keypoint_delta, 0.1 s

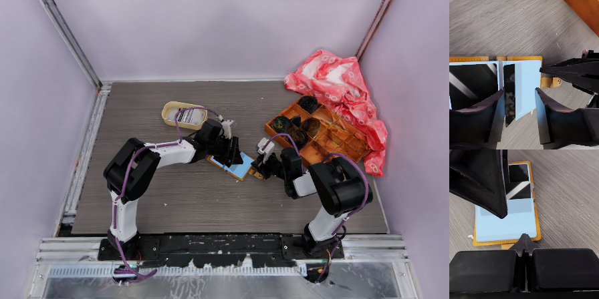R 96 945 467, -73 38 57, 61 -1 79, 0. L 30 935 481, 71 65 27, 69 -55 -48, 42. Camera 966, -1 87 49, 100 2 0

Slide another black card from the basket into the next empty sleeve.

R500500500501506498501506498 L497496502504497498497503500
